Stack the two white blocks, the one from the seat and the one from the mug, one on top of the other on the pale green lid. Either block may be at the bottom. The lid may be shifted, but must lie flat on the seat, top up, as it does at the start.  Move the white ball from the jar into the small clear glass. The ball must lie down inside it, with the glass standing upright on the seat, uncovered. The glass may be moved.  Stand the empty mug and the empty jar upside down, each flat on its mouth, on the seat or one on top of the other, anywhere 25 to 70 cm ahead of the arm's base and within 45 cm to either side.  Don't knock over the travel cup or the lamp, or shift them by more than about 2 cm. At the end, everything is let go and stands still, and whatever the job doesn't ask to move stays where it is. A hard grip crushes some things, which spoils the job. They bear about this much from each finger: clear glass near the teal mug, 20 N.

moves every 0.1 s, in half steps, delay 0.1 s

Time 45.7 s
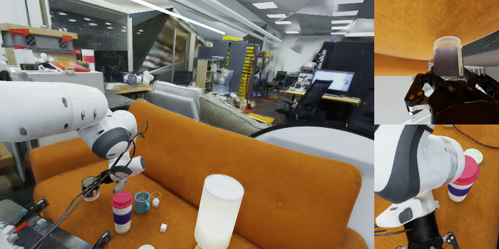C519 R378671457414551504494497400084e439548376

R514540502e464534501
R514538500e462530504
R514532502
R510526502
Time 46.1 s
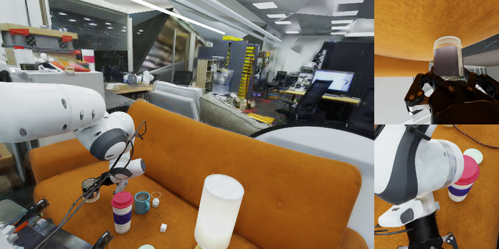C519 R378674457414550504493497400084e437549376

R510522502
R512520500
R514522498
R514520500
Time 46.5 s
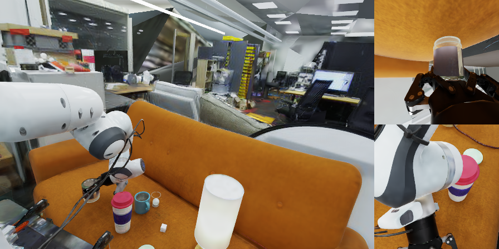C519 R378675457414551503494497400084e435550377

R509514505
R505508505
R501502506
R501502504
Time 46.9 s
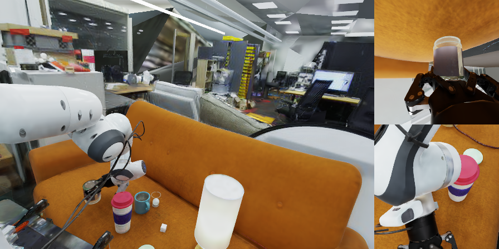C519 R380676457414551504494498400084e435552376

hold
hold
hold
hold
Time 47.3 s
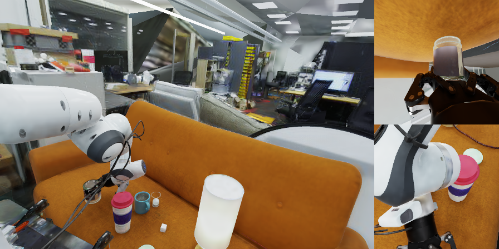C519 R379676457414551504495498400084e434553376

R502502498500500500514
hold
hold
hold
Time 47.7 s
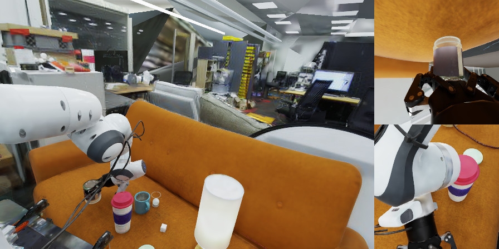C519 R379676457414551504495498400088e434553376

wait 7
R508494501
R516488500
R531478501
R541470502498502500500
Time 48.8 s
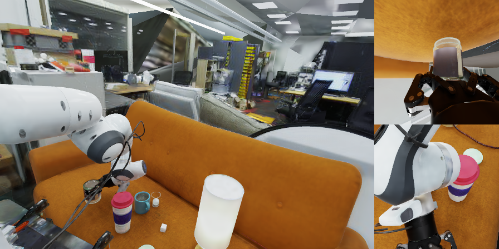C519 R381676458414551505494499400088e435552376

R555450514498504498500e522446511
R562436523495504497500e524432515
R571414540493508493500
R575400555493512491500
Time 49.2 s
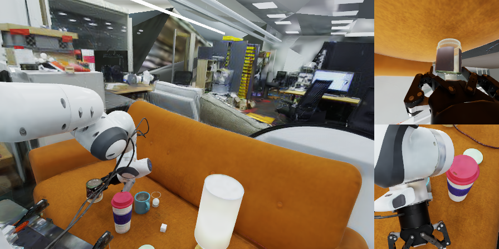C519 R390671463415553509490500401088e438548377

R576404547489516492500
R578418533488518490500
R571438514489518492500
R578460492488518490500
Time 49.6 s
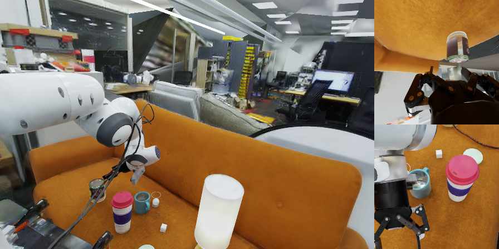C519 R402659473419556515482500402088e441539378

R583474475486520490500
R588482467486520490500
R591484458486522490500
R592484456488522490500
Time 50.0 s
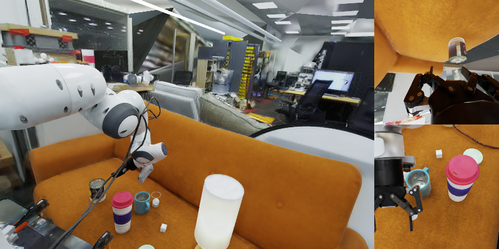C519 R413657473423560520474499403088e445534377

R590484452488520490500
R566484458491516491500
R566484458491516491500
R570486457493516491500
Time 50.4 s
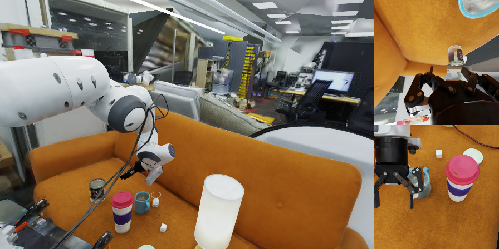C519 R428657468428564526464497407088e452527374

R580488454492518489500
R564486458493514493500
R568486457493514493500
R573486459493516491500
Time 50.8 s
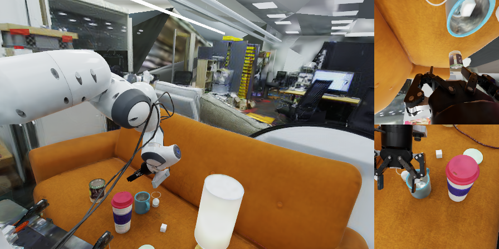C519 R440657464433568530456497410088e455524372

R581486458494518489500
R563486462495514491500
R562488454495514493500
R565492450495514493500
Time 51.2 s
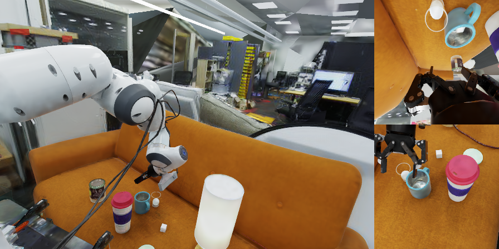C519 R452657461439571534449497414088e459521369

R572496443495516491500
R570504431495516491500
R563510420495516491500
R552514415495514493500
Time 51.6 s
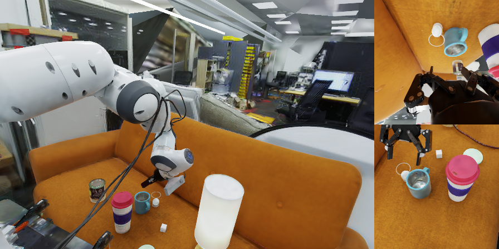C519 R463660454445574537442498418088e462519366

R541520411495514493500
R533524408495512495500
R525524411495510495500
R516516431495508497500
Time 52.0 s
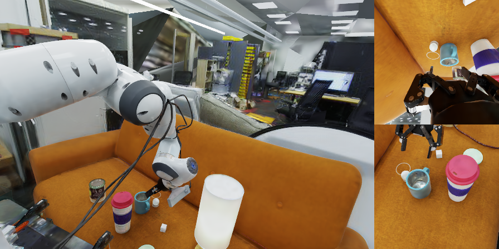C519 R470665444449576539438499422088e466518363

R508518446495508497500
R502520459497508494500
R497524468497508494500
R494526473497506496500
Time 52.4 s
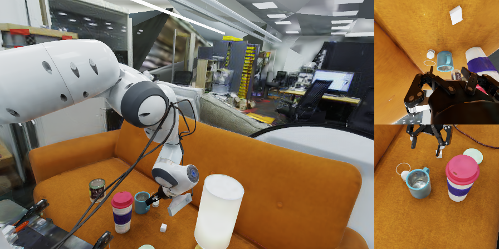C519 R472669436453578540435499424088e468519361

R493522479
R492518487500506498460e514512486
R493516495500506498460e516512485
R490514500500506498460
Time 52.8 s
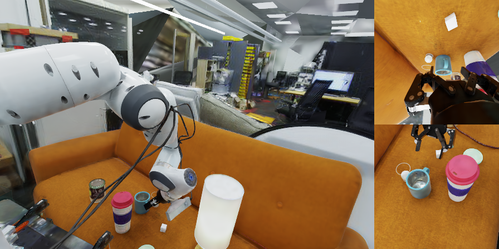C519 R472673434455579540433499426076e469520361

R488516500500504500468
R488516502500502498477
R490514501500502498486
R494510503500502498495
